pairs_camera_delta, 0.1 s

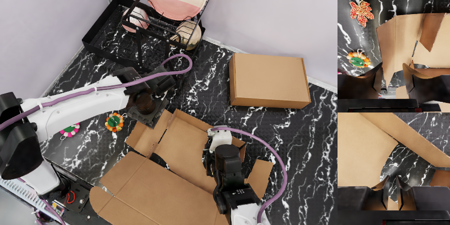R 145 148 723, -5 -36 93, 99 -12 1, 15. L -77 30 717, 8 23 97, 88 45 -17, 45. Camera 750, -1 -35 -94

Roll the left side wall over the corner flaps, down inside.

R: position x=-10 y=+5 z=+2 rotation rx=-1.6 ry=-2.3 rz=-2.3 grip=+1 | L: position x=+3 y=-1 z=-1 rotation rx=+0.4 ry=+0.3 rz=-0.2 grip=-45
